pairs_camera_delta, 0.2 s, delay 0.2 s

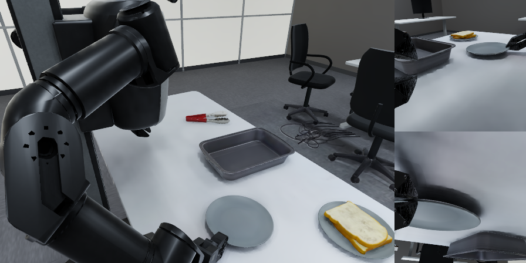R 75 301 683, 49 6 87, 26 -96 -8, 4. L -202 5 1010, 80 58 -18, -37 69 62, 21. Camera 624, 0 -87 -49

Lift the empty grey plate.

R: position x=-22 y=-46 z=-20 rotation rx=+3.3 ry=-0.2 rz=-2.6 grip=-4 | L: position x=+0 y=+0 z=+0 rotation rx=+0.0 ry=-0.1 rz=+0.0 grip=+1
